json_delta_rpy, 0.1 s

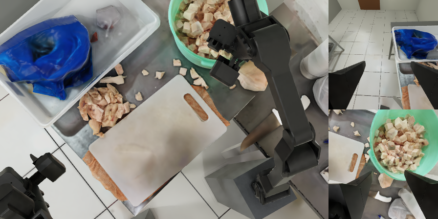R 374 -286 303, 29 -3 -96, 49 -85 18, 60. L 348 307 340, 74 17 -65, 23 -97 0, 86. Camera 180 15 1226, 15 -8 -99, -48 -88 0

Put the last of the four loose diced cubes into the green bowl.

{"right": {"position": {"x": 1.5, "y": 0.3, "z": -0.4}}}
